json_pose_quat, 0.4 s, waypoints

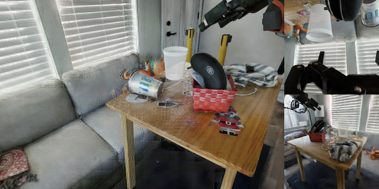R 449 105 258, 80 -6 -60, 8 100 0, 88. Camera 144 601 337, 71 -52 -48, -62 -79 -6
{"arm": {"position": [0.449, 0.105, 0.258], "rotation": [0.449, 0.035, 0.892, -0.017], "gripper": 0.088}}

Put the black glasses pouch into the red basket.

{"arm": {"position": [0.447, 0.107, 0.260], "rotation": [0.437, 0.024, 0.899, -0.011]}}
